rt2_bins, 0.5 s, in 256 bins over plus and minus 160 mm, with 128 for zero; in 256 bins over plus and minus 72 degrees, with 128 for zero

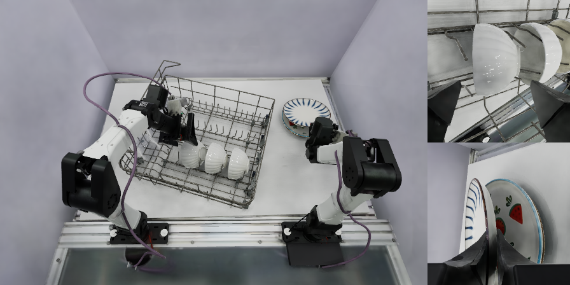R 422 -413 84, 70 -63 -35, -55 -16 -82, 10. L 298 146 152, 21 -53 -82, -25 -84 48, 88. Camera -111 43 856, 50 0 -87, -1 -100 0

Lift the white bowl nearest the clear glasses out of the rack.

0 127 128 128 128 128 128 255 128 128 128 128 128 128 0
